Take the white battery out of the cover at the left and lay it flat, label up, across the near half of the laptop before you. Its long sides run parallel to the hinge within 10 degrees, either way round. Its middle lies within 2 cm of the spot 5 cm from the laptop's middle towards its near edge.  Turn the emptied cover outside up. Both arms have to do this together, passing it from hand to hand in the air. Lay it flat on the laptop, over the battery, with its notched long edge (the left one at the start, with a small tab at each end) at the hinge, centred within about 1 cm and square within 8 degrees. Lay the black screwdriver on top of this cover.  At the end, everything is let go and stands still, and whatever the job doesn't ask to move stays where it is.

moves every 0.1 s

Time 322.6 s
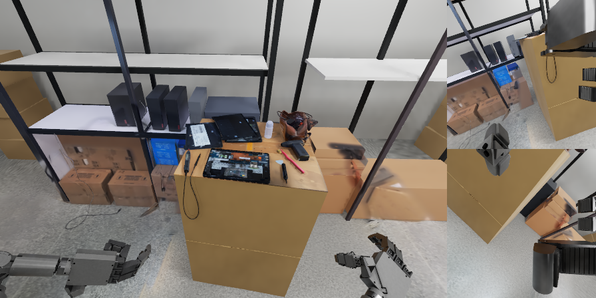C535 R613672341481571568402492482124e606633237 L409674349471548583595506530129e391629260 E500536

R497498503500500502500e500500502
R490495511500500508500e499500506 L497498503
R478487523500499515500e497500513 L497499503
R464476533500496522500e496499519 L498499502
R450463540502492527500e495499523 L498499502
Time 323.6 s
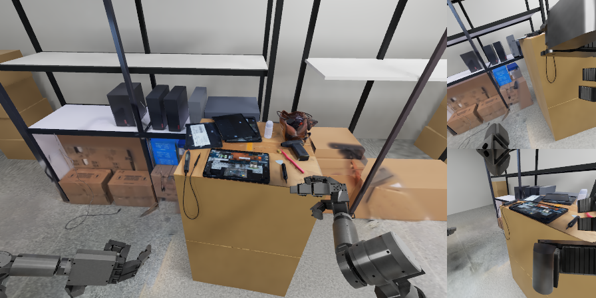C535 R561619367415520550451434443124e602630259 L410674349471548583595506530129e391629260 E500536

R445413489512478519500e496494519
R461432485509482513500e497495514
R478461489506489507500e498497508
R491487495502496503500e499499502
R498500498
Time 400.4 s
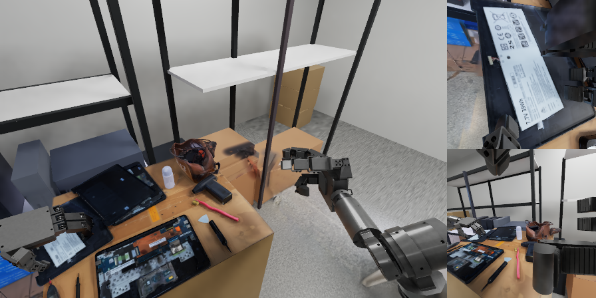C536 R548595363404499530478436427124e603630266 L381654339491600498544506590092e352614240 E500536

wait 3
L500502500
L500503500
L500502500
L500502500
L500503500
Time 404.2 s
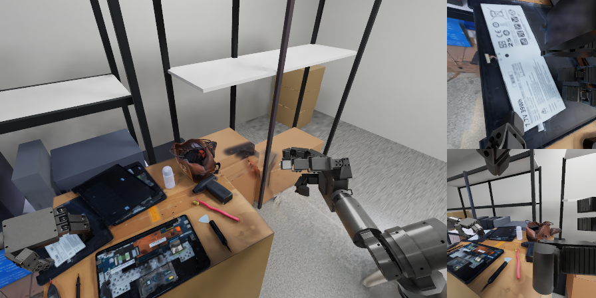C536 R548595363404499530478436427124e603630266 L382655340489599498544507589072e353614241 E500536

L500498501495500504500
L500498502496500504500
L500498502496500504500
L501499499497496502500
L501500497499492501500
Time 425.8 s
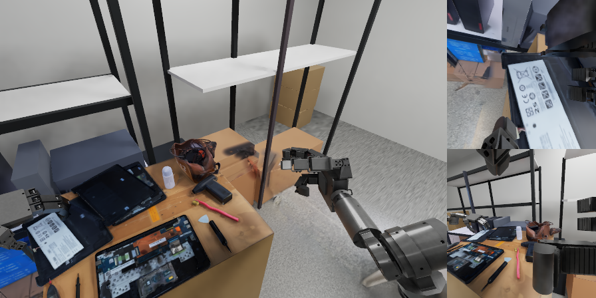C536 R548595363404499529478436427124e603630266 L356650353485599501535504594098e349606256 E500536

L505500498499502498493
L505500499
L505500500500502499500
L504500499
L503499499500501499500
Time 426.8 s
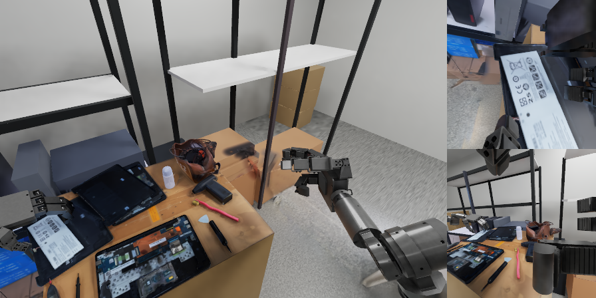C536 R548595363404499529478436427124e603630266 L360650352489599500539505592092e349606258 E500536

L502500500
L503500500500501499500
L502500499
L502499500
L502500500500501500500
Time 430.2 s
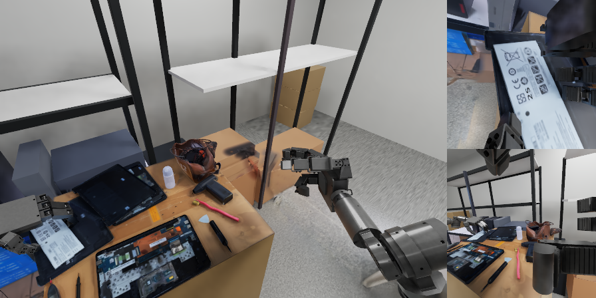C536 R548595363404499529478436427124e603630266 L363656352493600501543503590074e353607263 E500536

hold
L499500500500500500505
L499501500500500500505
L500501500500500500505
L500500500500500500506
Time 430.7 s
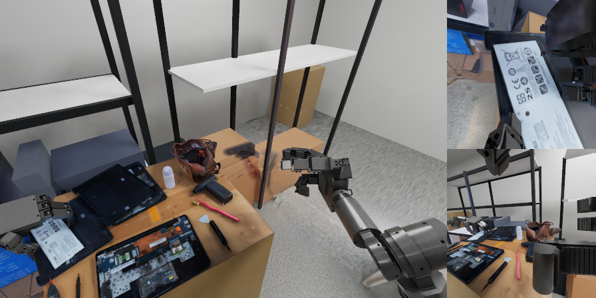C536 R548595363404499529478436427124e603630266 L363656352493600501543502590074e353607263 E500536

L500501500500500501506
L500499501497500503505
L500496501494500505505
L500496501493500506505
L500496501493500506505
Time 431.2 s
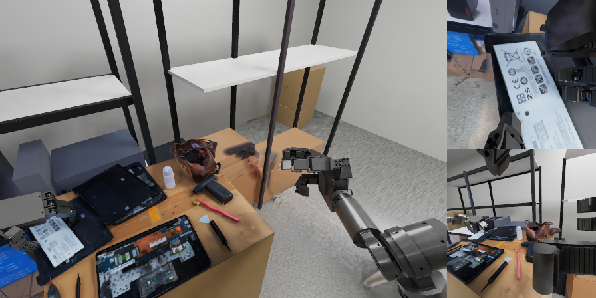C536 R548595363404499530478436427124e603630266 L363654353486599492542513590074e351605262 E500536

L499498500497500503506
L498500499500500501506
L499500498500500500508
L498500498
L498500498
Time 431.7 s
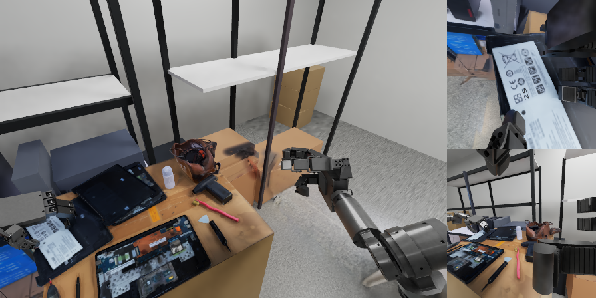C536 R548595363404499530478436427124e603630266 L363654352485598490542515590067e350604262 E500536

L498501498
L498501498
L499500499
L499500499
L499501499
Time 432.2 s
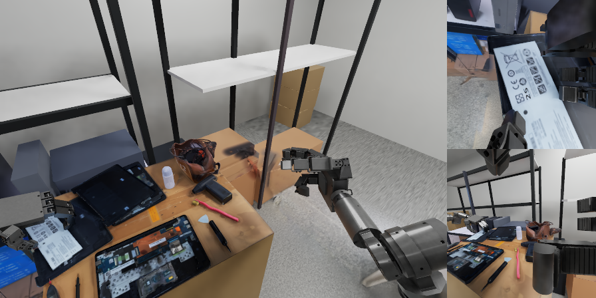C536 R548595363404499529478436427124e603630266 L362654352485598490542515590068e349604261 E500536

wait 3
L499500499500500500507
L499499499500500500507
L500499500500500500510
L500498500500500500508
L503498498501500499508
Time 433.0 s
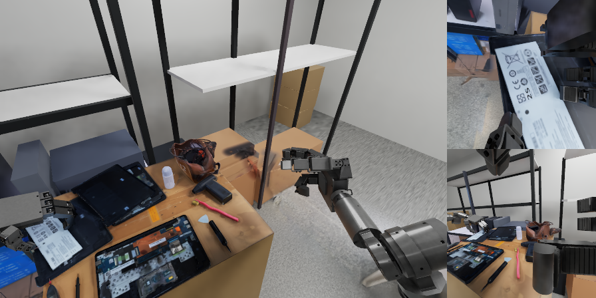C536 R548595363404499529478436427124e603630266 L362654351484598491542515590079e349604261 E500536

L505499496503500498506
L504500496503500498500
L503500497502499498505
L504499497502499497500
L504499496503500497500
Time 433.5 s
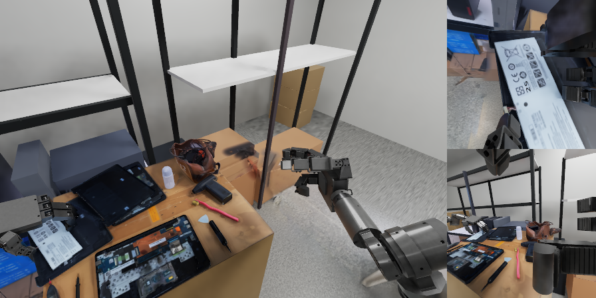C536 R548595363404499529478436427124e603630266 L364654349488599495542510590085e349607256 E500536

L504499497503500498500
L504500498
L502500498
L501501499501500499500
L501502499
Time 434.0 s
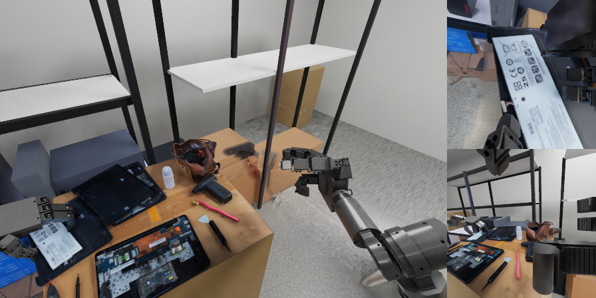C536 R548595363404499529478436427124e603630266 L365654348490599497542507591086e350608254 E500536

L501502499
L501501500501500499500
L500501500
L500502500
L500502500
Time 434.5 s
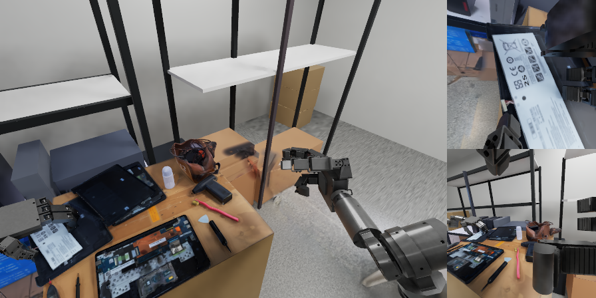C536 R548595363404499529478436427124e603630266 L365655348491600499542505591086e351609254 E500536

L500502500
L500502500
hold
L500501500501500499500
L500501500
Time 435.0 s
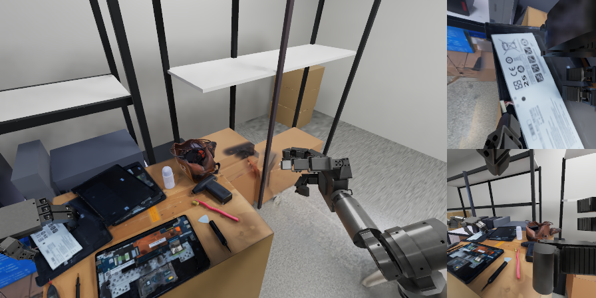C536 R548595363404499529478436427124e603630266 L365655348492600500542504591086e351609255 E500536

L500502501
L500502500
L500501500
hold
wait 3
L499501500501500500492
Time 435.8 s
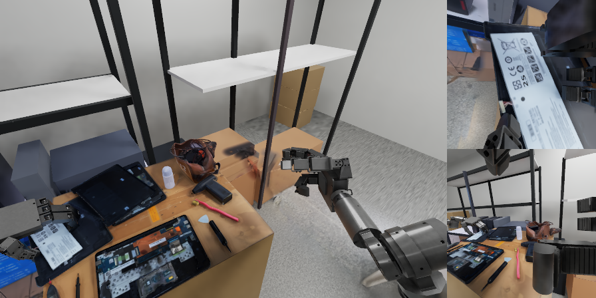C536 R548595363404499529478436427124e603630266 L366655348493600500542503591084e352610255 E500536

L499501500501500500492
hold
hold
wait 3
L500500500500500500494
L500501500500500500494
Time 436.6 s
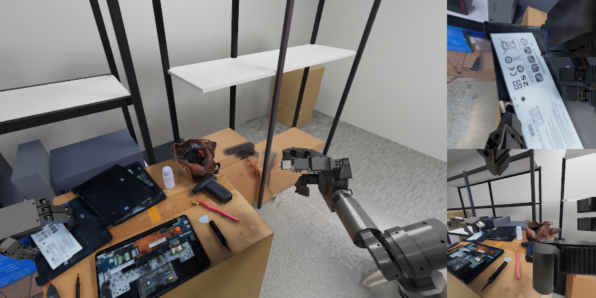C536 R548595363404499529478436427124e603630266 L365655348493600501542502591076e352610255 E500536

L499501500500500501505
L499500500500500501506
hold
hold
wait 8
L500498500497500502500
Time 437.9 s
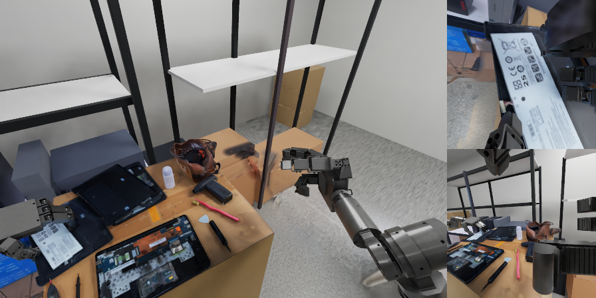C536 R548595363404499529478436427124e603630266 L366655348492600500542503591074e352610255 E500536

L500497501495500504500
L500497501496500504496
L500496501496500504500
L500498501497500502507
L500500501500500500509
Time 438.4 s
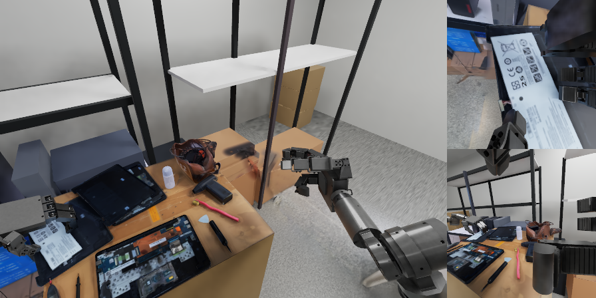C536 R548595363404499530478436427124e603630266 L366654348487599493542512590066e349607255 E500536

hold
hold
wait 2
L500496499500500500509
L499493499500500501509
L498495498502499502514
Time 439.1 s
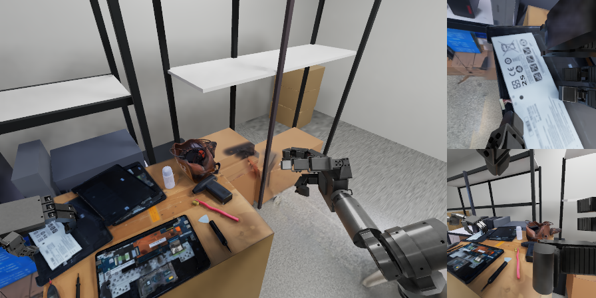C536 R548595363404499529478436427124e603630266 L366654348486599493542513590073e349607254 E500536

L498498496504498503512
L498500494505497504517
L497499494505497504513
L498499493505497503516
L498499493505497504513
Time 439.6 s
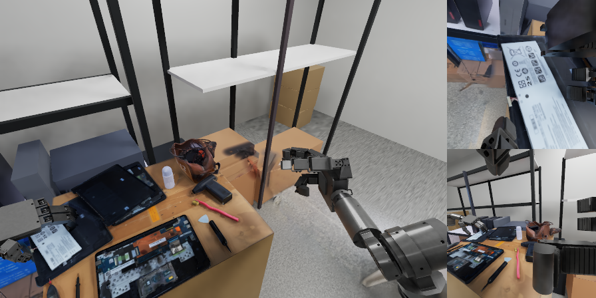C536 R548595363404499530478436427124e603630266 L364652345478598501536506593103e349610243 E500536

L498500493505497504517
L497500494505498504513
L498503495503498503509
L499504497502499501506
L500507498
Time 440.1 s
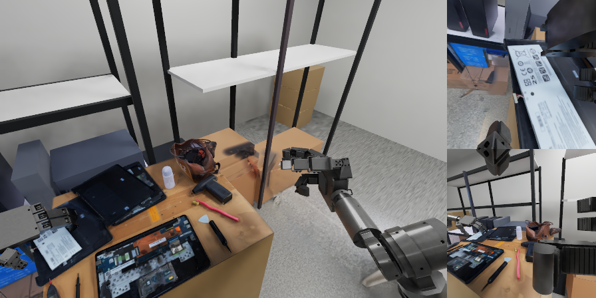C536 R548595363404499530478436427124e603630266 L363653343473596508533502595120e351613236 E500536

L500508500
L500504500
L498501498
L497501496
L498500497
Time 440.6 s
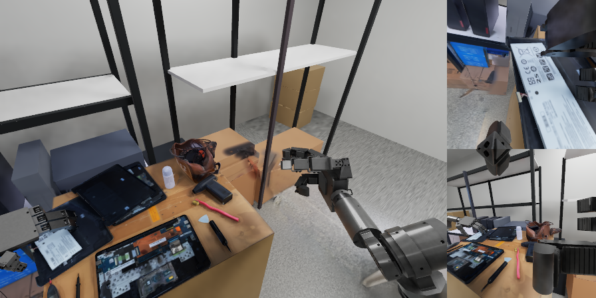C536 R548595363404499530478436427124e603630266 L362655342473596508533501595121e351614236 E500536

L498500497
L497500496
L497500496
L498500497
L498500497
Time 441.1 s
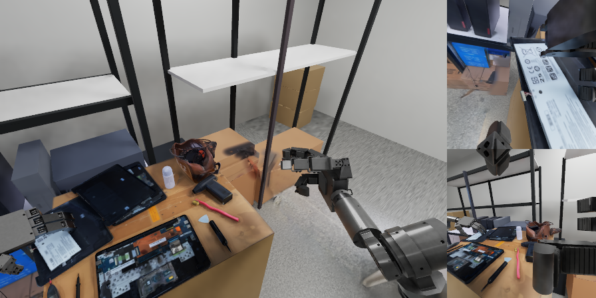C536 R548595363404499530478436427124e603630266 L361655341473596509533501595123e351614235 E500536

L498500497
L498500497
L498500497
L498500498
L499500498
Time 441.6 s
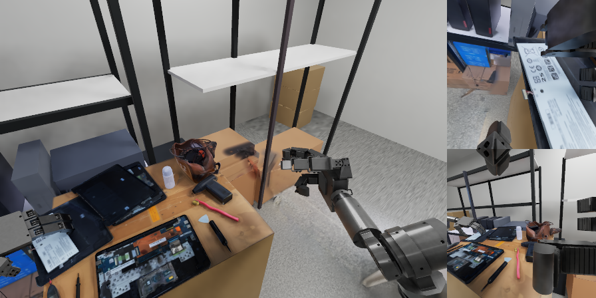C536 R548595363404499530478436427124e603630266 L360655339474596508532501595123e351613234 E500536

L499500498
L499500498
L499500498
hold
L499500499
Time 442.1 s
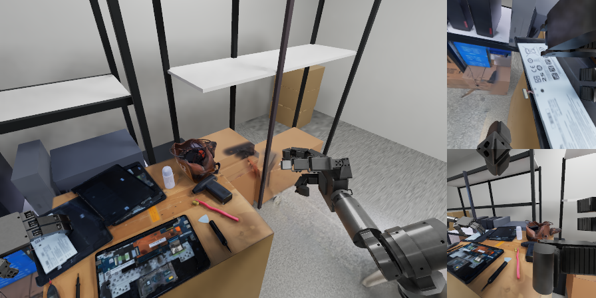C536 R548595363404499530478436427124e603630266 L359655338473596509532501595124e351613233 E500536

L499500498
L499500498
L498500498
L499500498
L499500498
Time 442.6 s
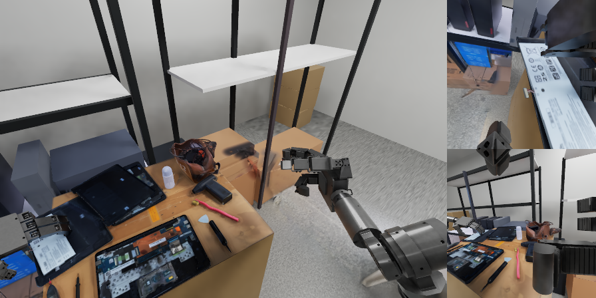C536 R548595363404499530478436427124e603630266 L358655337473596509532500595124e351613232 E500536

hold
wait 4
L499500499
L498500498
L499500498
L499500498
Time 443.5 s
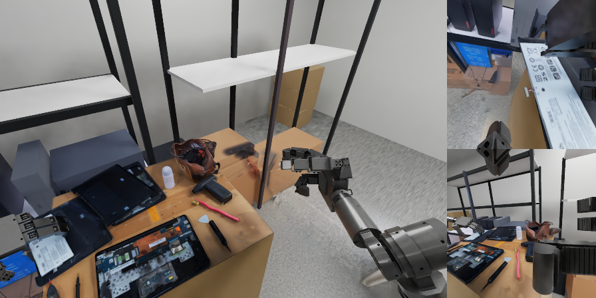C536 R548595363404499530478436427124e603630266 L358655336473596509532500595124e351613232 E500536

L498500498
L499500498
L499500499
L498500498
L498500498
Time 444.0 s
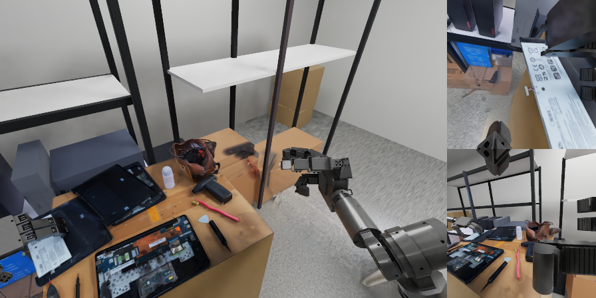C536 R548595363404499530478436427124e603630266 L357655335473596509532500595124e351613231 E500536

L499500498
L499500498
L499500498
L499500499
hold
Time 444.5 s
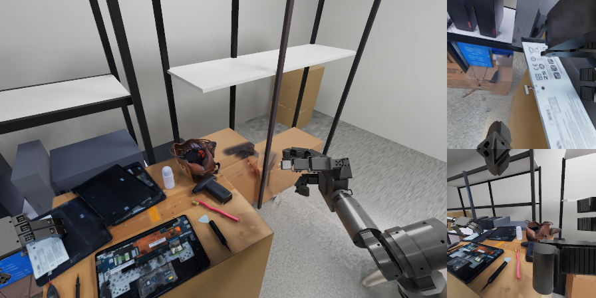C536 R548595363404499530478436427124e603630266 L357655335473596509532500595124e351613231 E500536

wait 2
L499499499
L498499497
L499494499
L501490502501501500500
L501494507502504501493
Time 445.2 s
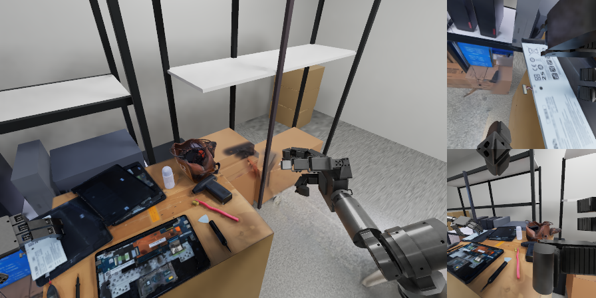C536 R548595363404499529478436427124e603630266 L356653334473596509534501594120e350612231 E500536

L501499509503506501494
L501499508503506500500
L501499507503505500500
L500499507503505500494
L500499506502504500494
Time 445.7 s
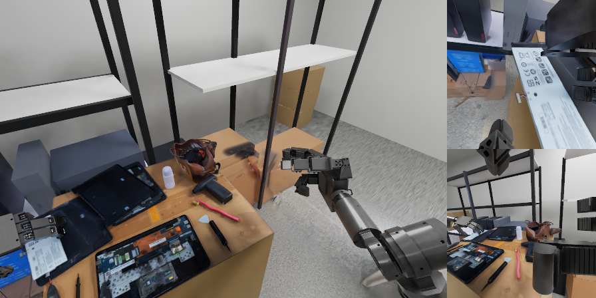C536 R548595363404499530478436427124e603630266 L357653338474595516543497590114e349611238 E500536

L501499506502504500500
L501500505502504500500
L500499505502504500500
L500499504502503500500
L500499503
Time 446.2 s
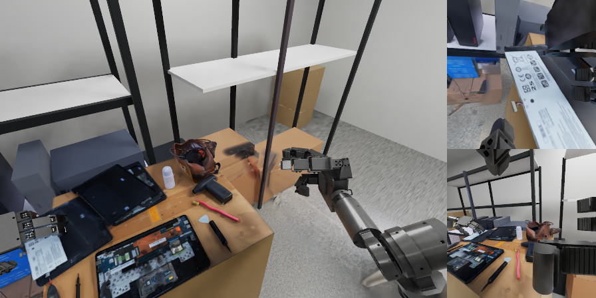C536 R548595363404499529478436427124e603630266 L357653341475594521549493587109e348610244 E500536

L500500503501502500495
L500500504501503500495
L500499503
L500499503501502500500
L500500502
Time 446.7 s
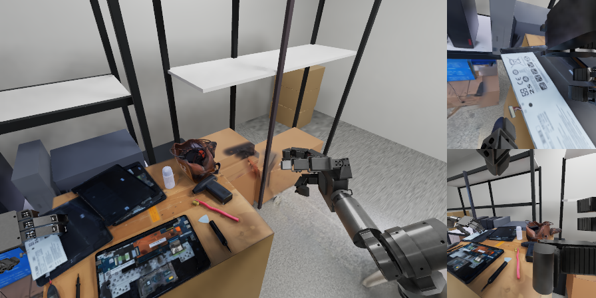C535 R548595363404499529478436427124e603630266 L357653342476594524552492585103e348609248 E500536

L500499502501502500500
L500500502
L500500503501502500500
L500500503
L500499503501502500500
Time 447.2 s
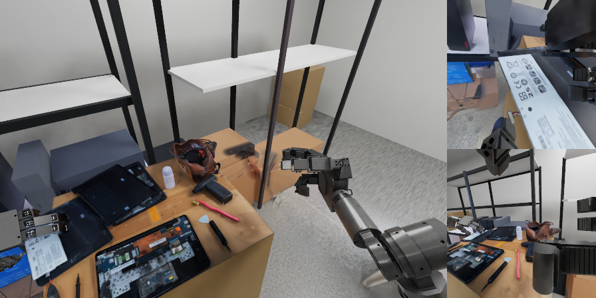C535 R548595363404499529478436427123e603630266 L357653344476593526555491583104e348608252 E500536

L500499502
L500499502501502500500
L500500502
L500499502
hold
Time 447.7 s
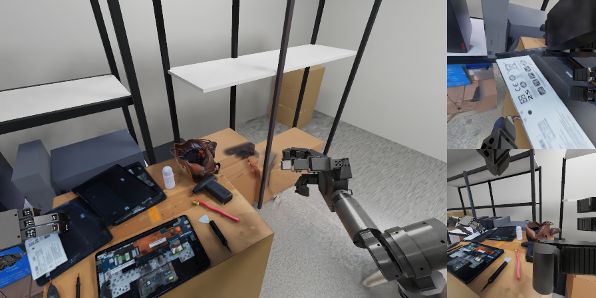C535 R548595363404499529478436427123e603630266 L357653345477593528557490581104e349607255 E500536

hold
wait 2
L500502501501500500494
L499503501501500500494
L499502501
L499502501
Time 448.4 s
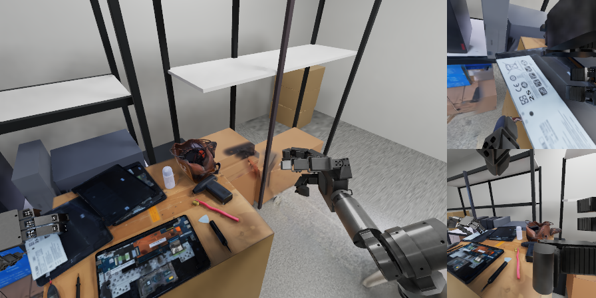C535 R548595363404499529478436427123e603630266 L357654345477593529557489581096e349607256 E500536

L500502500
L500502500
L499502501
L500502501
L500502501
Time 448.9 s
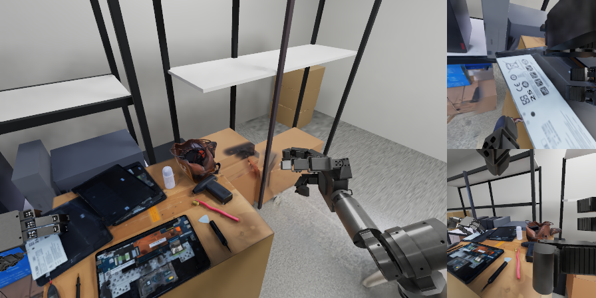C535 R548595363404499529478436427123e603630266 L356655345477593529557489581096e350607257 E500536

L499502500
hold
L500501500500500500496
L500502500
L500502500
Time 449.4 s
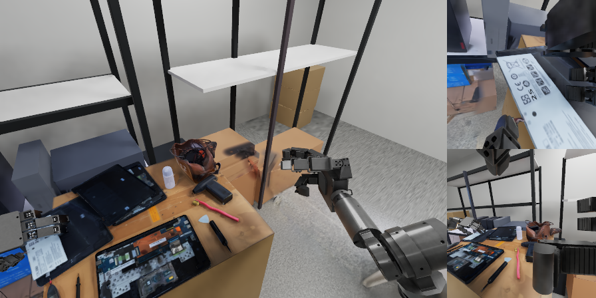C535 R548595363404499529478436427123e603630266 L356656345477593529558489581093e350607258 E500536

L500502500
L500502500500500500491
L500501500500500500492
L500500500500500500505
hold
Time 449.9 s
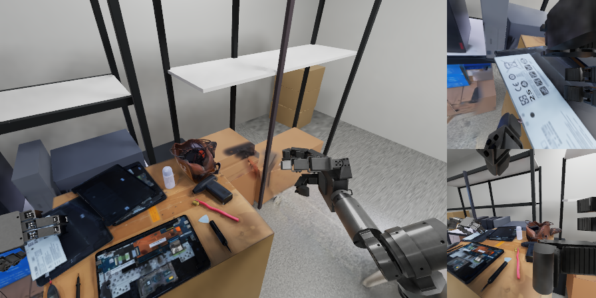C535 R548595363404499529478436427123e603630266 L356656346477593530558489581084e350607258 E500536

hold
hold
L500500500500500500491
L500500500500500500491
L500500500500500500505
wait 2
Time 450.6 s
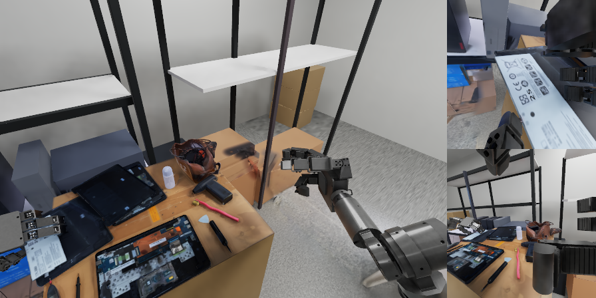C535 R548595363404499529478436427123e603630266 L356656346477593530558489581078e350607258 E500536

hold
hold
L500500500500500500494
L500500500500500500494
L500500500500500500506
hold
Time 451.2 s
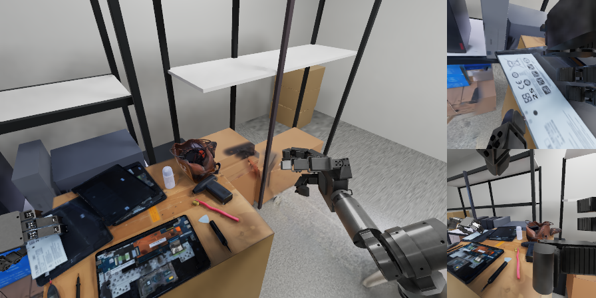C535 R548595363404499529478436427123e603630266 L356656346477593530558488581070e350607258 E500536

hold
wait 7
L500498500
L499497500
L499496499
L499496499
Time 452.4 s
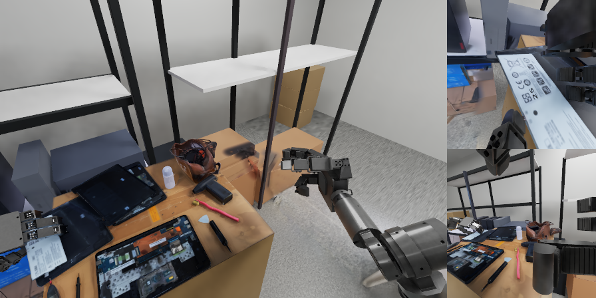C535 R548595363404499529478436427123e603630266 L357655345477593529558489581070e350607257 E500536

L499496499
L499495499
L499498500
hold
hold
